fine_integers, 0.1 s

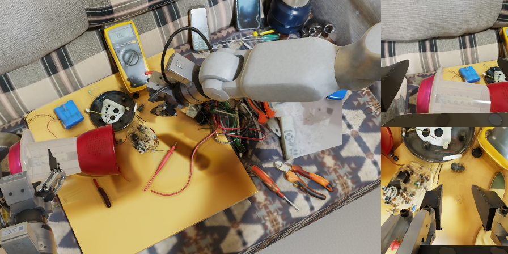R 606 -89 57, 38 40 -83, 71 -71 -1, 35. L 534 215 238, 94 -13 -30, -15 -99 -2, 98. Camera 123 51 1076, 35 -18 -92, -45 -89 0
60636,-8874,5653,-25924,-10736,-7759,3515,53411,21518,23817,24731,-2042,18123,9840

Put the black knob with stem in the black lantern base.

61763,-8421,5767,-25976,-10732,-7808,3428,53411,21518,23817,24731,-2042,18123,9840
